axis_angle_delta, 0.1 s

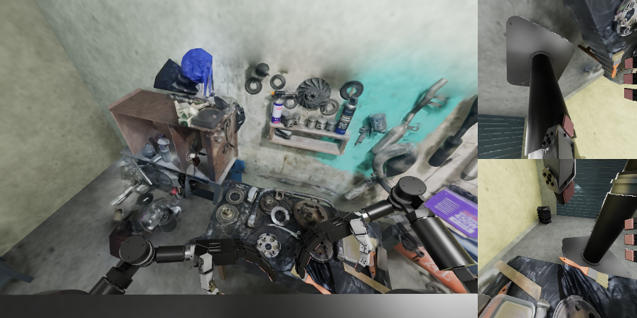R 306 -354 218, -88 43 20, 1 44 -90, 117, tips -38 84 168, 68 210 227, 67 238 202, 64 257 170. L 250 22 180, -77 -61 18, -30 60 74, 122, tips -35 -91 164, 69 -223 214, 65 -250 189, 61 -267 155. Base. Camera 108 -2 929, 71 0 -71, 0 -100 0

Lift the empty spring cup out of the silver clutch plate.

right position: 0.0 0.0 0.0; rotation: 0.93 -0.32 -0.18 0.1; thumb: 0.0 0.0 -0.1; index: 0.0 0.0 0.0; middle: 0.0 0.0 0.0; ring: 0.0 0.0 0.0
left position: 0.0 0.0 0.0; thumb: 0.0 0.0 0.0; index: 0.0 0.0 0.0; middle: 0.0 0.0 0.0; ring: 0.1 0.0 0.0
base: 1.0 -0.1 0.4
